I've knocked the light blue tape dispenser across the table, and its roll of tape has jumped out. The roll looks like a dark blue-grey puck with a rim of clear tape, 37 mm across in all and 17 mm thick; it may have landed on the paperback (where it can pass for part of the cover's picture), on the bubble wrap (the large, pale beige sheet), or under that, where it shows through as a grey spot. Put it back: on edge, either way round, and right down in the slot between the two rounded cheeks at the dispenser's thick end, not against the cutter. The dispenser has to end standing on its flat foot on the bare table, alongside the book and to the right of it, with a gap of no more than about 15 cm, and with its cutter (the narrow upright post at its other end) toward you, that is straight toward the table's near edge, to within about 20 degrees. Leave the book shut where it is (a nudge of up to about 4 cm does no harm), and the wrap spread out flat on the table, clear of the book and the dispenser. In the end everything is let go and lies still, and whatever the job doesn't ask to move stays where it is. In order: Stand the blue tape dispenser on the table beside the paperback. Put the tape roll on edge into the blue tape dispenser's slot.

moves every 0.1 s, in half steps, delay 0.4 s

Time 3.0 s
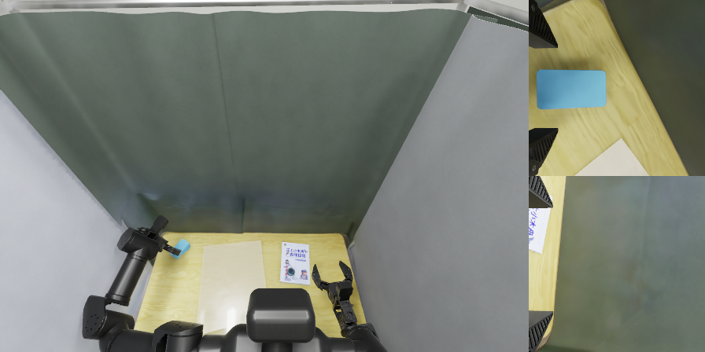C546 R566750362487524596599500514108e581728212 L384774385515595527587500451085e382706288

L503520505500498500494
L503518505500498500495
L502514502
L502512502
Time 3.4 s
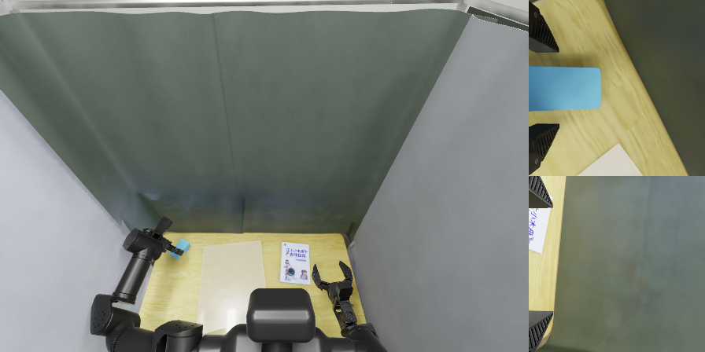C546 R566750362487524596599500514108e581728212 L385778387515595527587500451080e384709290

L502514502
L502514502
L500510502
L502504502500500500468
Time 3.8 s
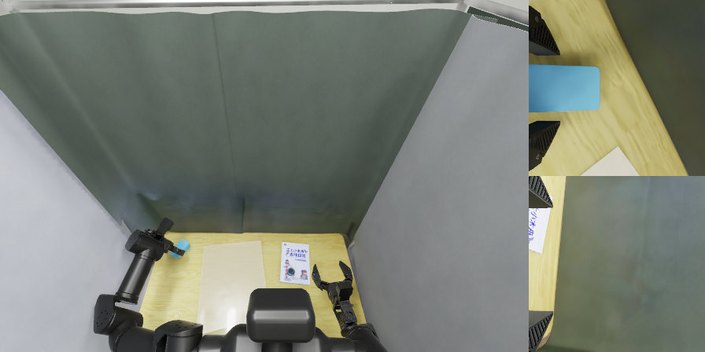C546 R566750362487524596599500514108e581728212 L386781388515595527588500452075e385710291

L500500502500500500468
L500500500500500500475
L500500500500500500489
L500500500500500500489
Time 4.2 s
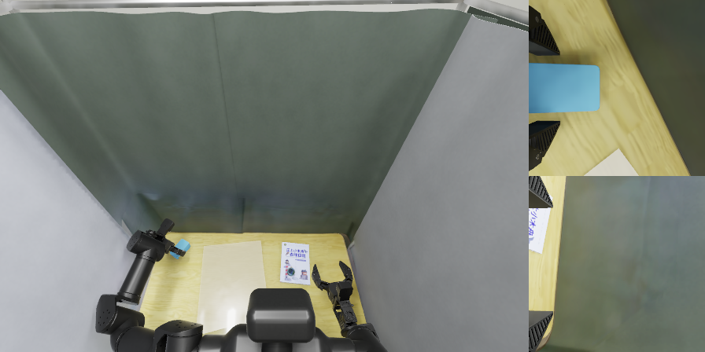C546 R566750362487524596599500514108e581728212 L386783388515595527588500452061e386711291

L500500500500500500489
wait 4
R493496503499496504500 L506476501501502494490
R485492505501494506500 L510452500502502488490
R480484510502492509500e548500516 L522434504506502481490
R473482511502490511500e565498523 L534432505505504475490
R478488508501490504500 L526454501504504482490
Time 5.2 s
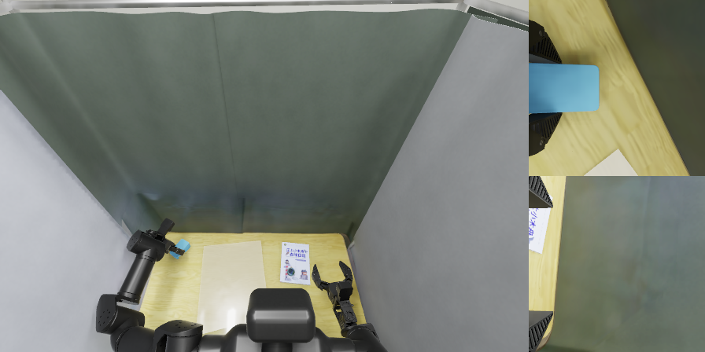C546 R565750362485524596599502515108e583728213 L387781388518595526587497451054e385710291

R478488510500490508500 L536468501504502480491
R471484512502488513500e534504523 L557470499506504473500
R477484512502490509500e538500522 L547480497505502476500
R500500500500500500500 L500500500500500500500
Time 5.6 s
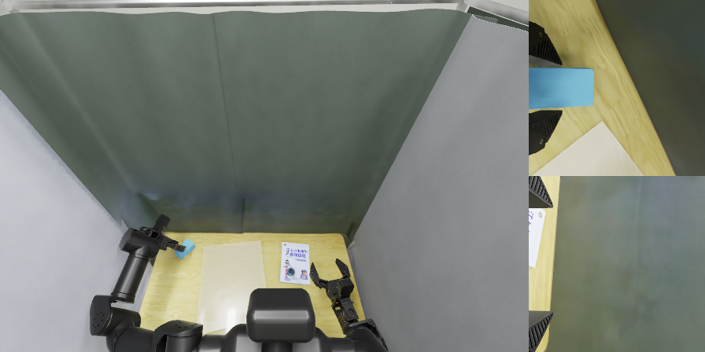C546 R562748364479522595598507520108e589728216 L392770388531591529585487449046e384708290

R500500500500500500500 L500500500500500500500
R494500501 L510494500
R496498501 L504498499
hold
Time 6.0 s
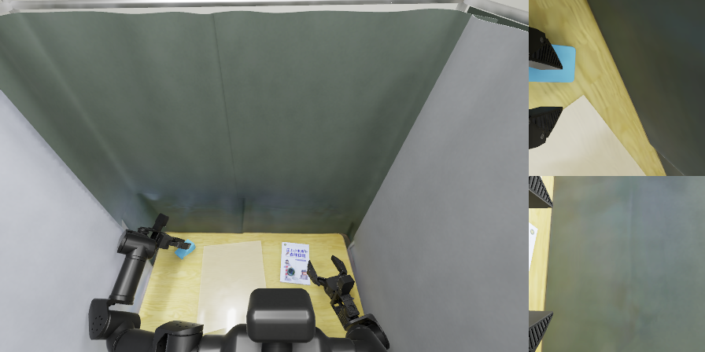C546 R558745365473520594596512525108e594728219 L399767388542586530582478448044e384709289

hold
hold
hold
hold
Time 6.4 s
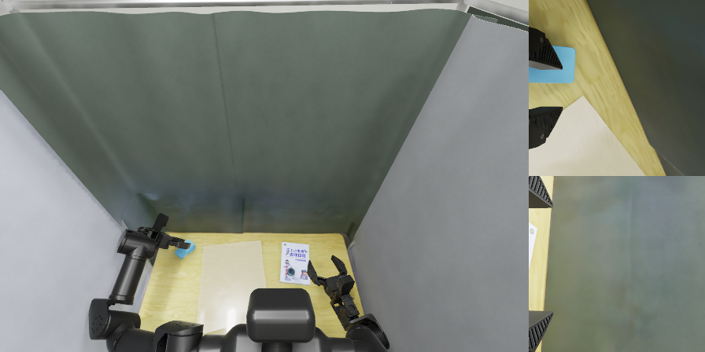C546 R558745365472520594596513526108e594728219 L400766388543585530582477448044e384709289

hold
L492508498500500508509
L483516494499502516509
L473524490498504522522
L469528490498504528518
L473530490498502528525
L476534489499502524517
L487536495499502516511
